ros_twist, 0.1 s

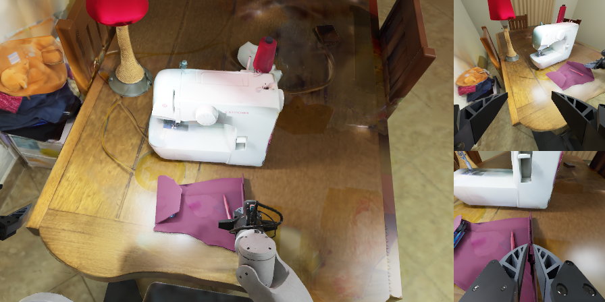R 413 -78 73, 74 10 -67, 16 -99 2, 9. L 260 421 285, 76 -29 -58, -37 -93 -2, 90. Camera 3 2 1039, 53 0 -85, 15 -98 10

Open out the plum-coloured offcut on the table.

right_twist: {linear: {x: 0.009, y: -0.082, z: -0.011}, angular: {x: 1.00, y: 0.24, z: 0.01}}
right_gripper: {position: 0.000}
left_twist: {linear: {x: 0.000, y: 0.000, z: 0.000}, angular: {x: 0.00, y: 0.00, z: 0.00}}
left_gripper: {position: 0.090}
